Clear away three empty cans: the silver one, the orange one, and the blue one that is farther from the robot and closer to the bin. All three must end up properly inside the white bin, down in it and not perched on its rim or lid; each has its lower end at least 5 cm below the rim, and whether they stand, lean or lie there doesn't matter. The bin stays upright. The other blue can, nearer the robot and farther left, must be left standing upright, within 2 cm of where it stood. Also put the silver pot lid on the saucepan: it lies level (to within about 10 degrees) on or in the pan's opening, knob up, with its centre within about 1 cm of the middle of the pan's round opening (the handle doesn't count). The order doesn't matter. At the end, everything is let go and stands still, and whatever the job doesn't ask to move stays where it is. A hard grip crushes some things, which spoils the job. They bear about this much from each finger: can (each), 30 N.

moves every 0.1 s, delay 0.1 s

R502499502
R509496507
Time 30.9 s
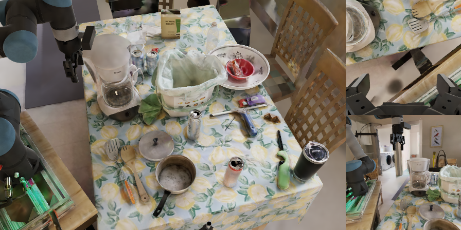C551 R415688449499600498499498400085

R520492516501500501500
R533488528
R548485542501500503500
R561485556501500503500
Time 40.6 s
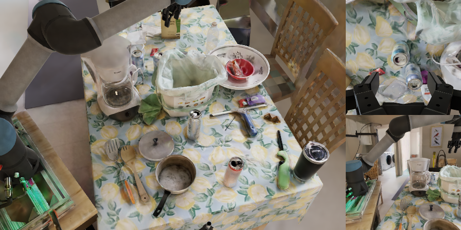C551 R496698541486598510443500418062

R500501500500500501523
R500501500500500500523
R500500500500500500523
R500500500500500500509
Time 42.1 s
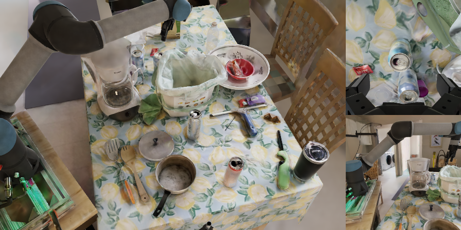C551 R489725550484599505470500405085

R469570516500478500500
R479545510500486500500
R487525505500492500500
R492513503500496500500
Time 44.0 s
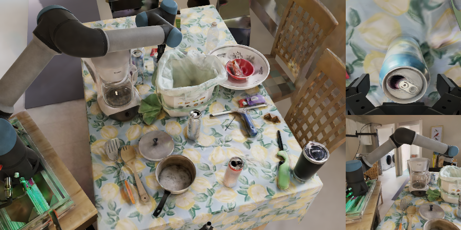C551 R481761555483598502492500400085

R500506499
hold
R501497499
R501495500
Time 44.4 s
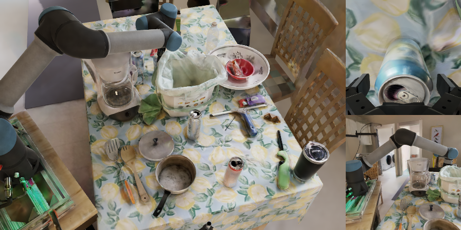C551 R480764555483598502492500400085

R501495500
R501495500
R502495500
R502495500
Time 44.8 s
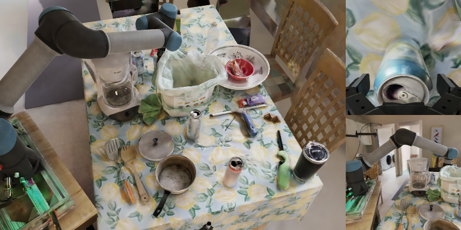C551 R480764555482598501492500400085

R502495501
R501496501
R501497501
R501498501
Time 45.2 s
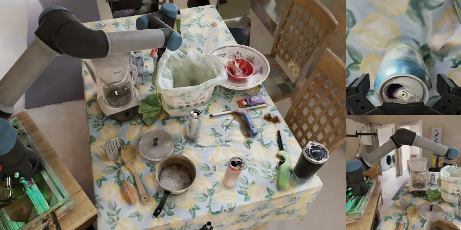C551 R481764555482598501492500400085

hold
hold
hold
hold
R500500500500500500477
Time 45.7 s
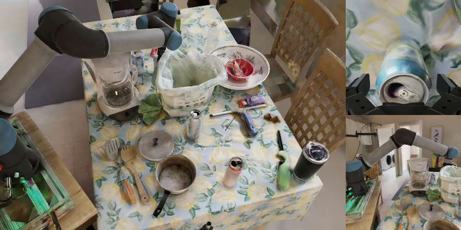C551 R481763555483598502492500400085

R499500500500500500477
R499500500500500500477
hold
R499500500499500500492
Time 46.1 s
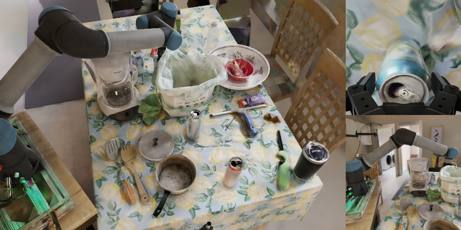C551 R481763555483598502492500400067

hold
hold
hold
hold
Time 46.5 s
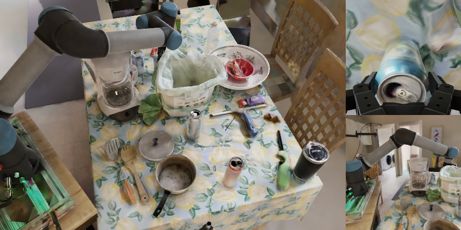C551 R481763555483599501492500400063

hold
hold
R500502500
R500502500
R500502500
R500502500
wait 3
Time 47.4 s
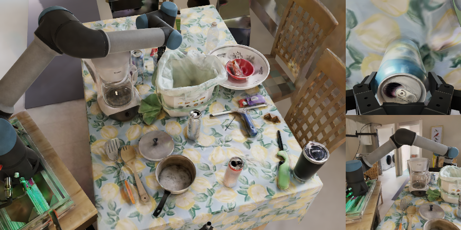C551 R481763555483599501492499400063

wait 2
R504492500501502500500
R516468500500508500500
R531434498500517500500
R545395493500526500500
R540406493500523499500
R543381486501529499500
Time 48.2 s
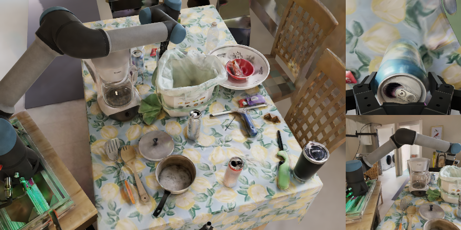C551 R486751555482598502481499402063

R540366478501532499500
R531388480501526499500
R527380474501528499500
R520388471501526499500
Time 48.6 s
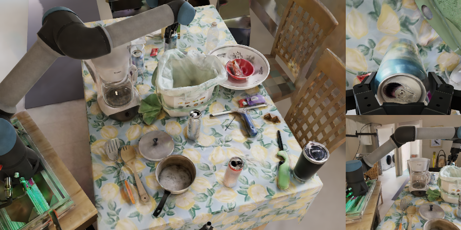C551 R495725551484598506459499409063

R514404473501522500500
R509428479501516500500
R505452485501510500500
R503471491501506499500
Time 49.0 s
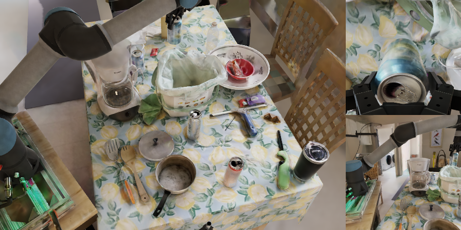C551 R499703546485598509443499418063

R502482495501503499500
R501488496
R501490497
R501492498
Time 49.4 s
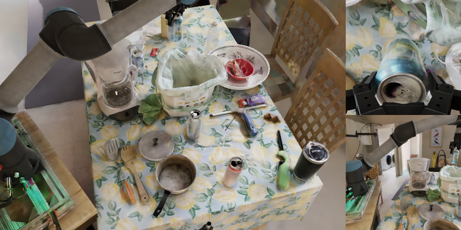C551 R500699545485598510440499420063

R501495498
R501498499
hold
hold
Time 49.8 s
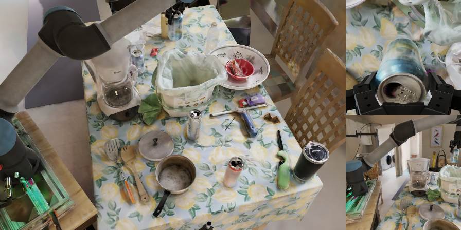C551 R500697544486598511440500420063

R500503501
R499503501
R499503501
R499502501
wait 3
R502500496499501500500
R509499483499505500500
R518497464500511500500
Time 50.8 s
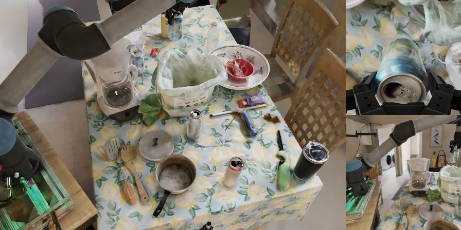C551 R500697544486598511440500420063

R526495442500518500500
R529494420500524500500
R527495405500528500500
R521497396500530500500
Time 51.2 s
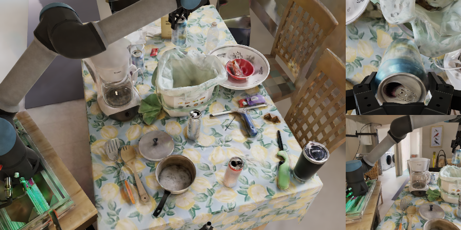C551 R505697532487598512430499428063

R513500397500530500500
R505502407500527499500
R501502427500521499500
R499502451500514499500
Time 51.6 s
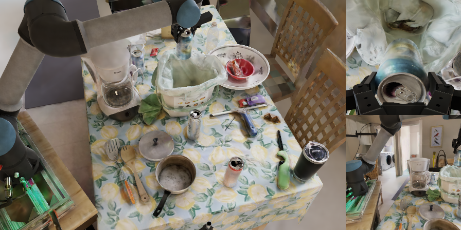C551 R509697509490598514416499446063

R499500470500508500500
R499499483500505500500
R500498491
R500498495
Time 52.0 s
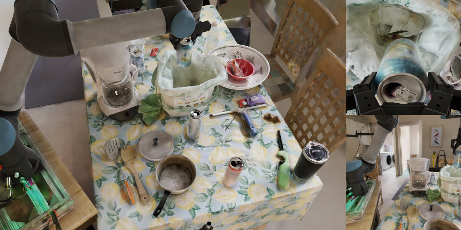C551 R509698500491599515411499454063

R501498497
R501498498
R501498498
R500499499
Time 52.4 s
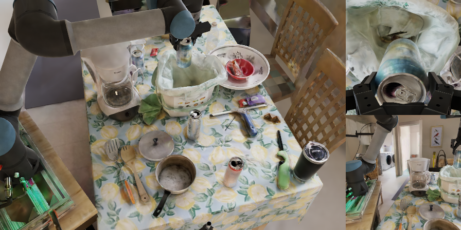C551 R509698499492599515411499455063

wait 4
R502511502
R508539504
R512577505
R514616506
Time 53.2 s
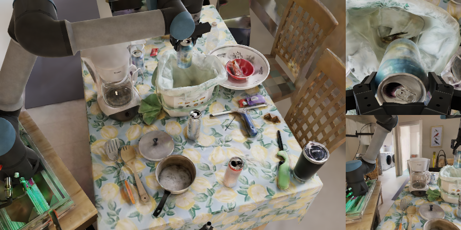C551 R509700499492599515410500456063

R511603505
R506616503
R501614501
R497601500
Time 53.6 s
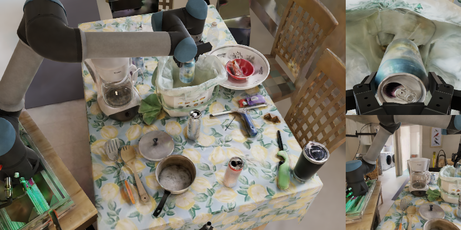C551 R513724500493599515410500456063

R496575500
R496550500
R497529500
R498517500
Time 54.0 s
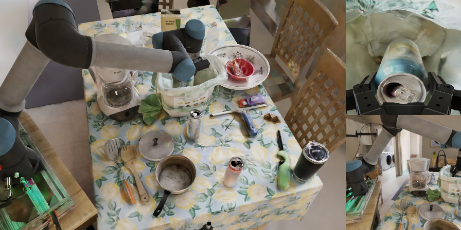C551 R512742500493599515410500456063

R498511500
R498508500
R499507501
R499504501
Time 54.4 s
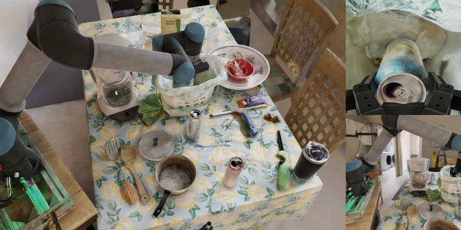C551 R512745500492599515410500456063

R499502501
hold
hold
R500498501
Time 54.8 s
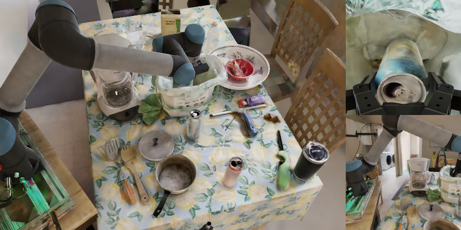C551 R512746500492598515410499455063

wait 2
R501498500
R501498500
R501498500
hold
R501499500500500499513
R501500500500500499513
R501494500500500499513
R500489499500500500513
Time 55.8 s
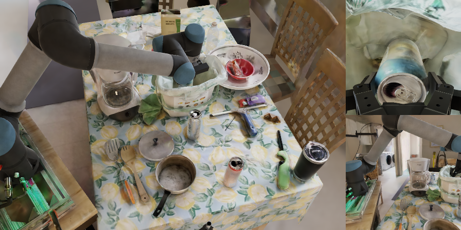C551 R512746500492599515411499455068

R499483499
R499479499
R500476500
R500474500
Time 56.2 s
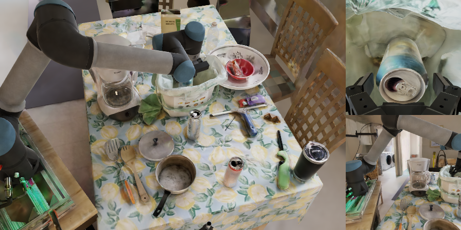C551 R512743500492599515411499455075

R500475500
R500474500
R500474500
R500473500
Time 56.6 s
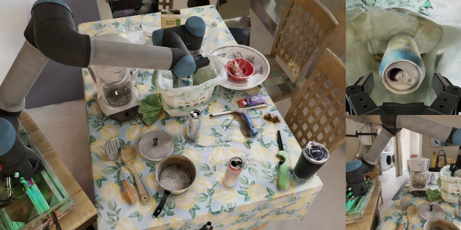C551 R512738500492599515411499455075

R500473500
R500475500
R500475500501500499510
R500474500501500499510
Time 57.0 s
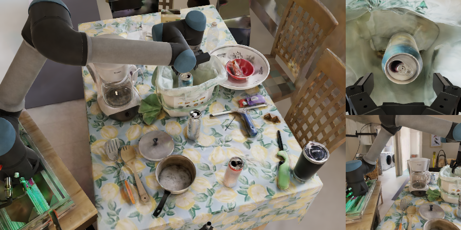C551 R512732500492599515411499455075

R500479500501500500510
R500485499500500500509
R501490499
R501494499
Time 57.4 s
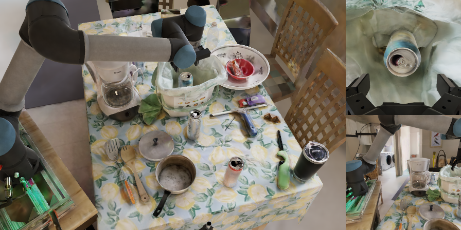C551 R512728501492598515411500455085

R501496499
R501497499
R500498499
hold
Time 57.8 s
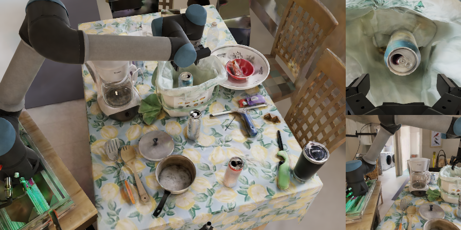C551 R512727500492598515411499455085

hold
hold
hold
hold
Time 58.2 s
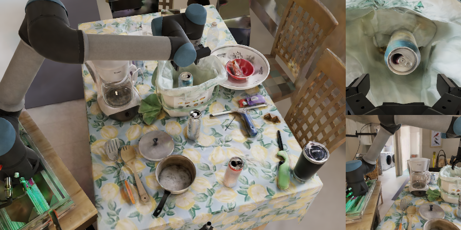C551 R512726500492599515411500455085

hold
R509503470498500498500
R525506403492500494500
R533508338485500492500
R528507351486500493500
R519505384489500495500
